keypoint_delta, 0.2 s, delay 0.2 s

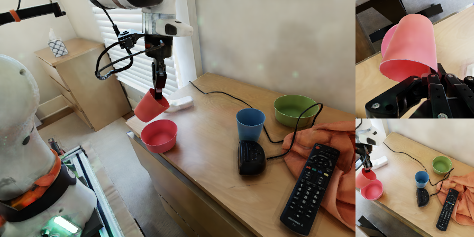R -114 296 509, -24 96 -18, -24 12 96, 5. Camera 441, -11 61 78, 98 18 0

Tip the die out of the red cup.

R480522482454485501454482491
